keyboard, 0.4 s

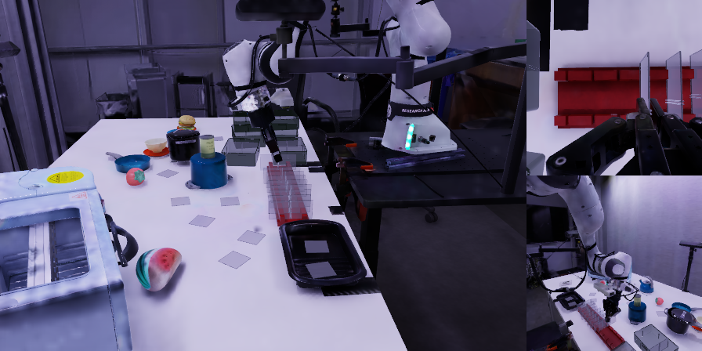R 42 454 1244, 36 93 2, 5 0 -100, 7. Camera 534, 0 38 92, 100 0 0

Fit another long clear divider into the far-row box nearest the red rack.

> a55 r16 w70 e4 j4 x7
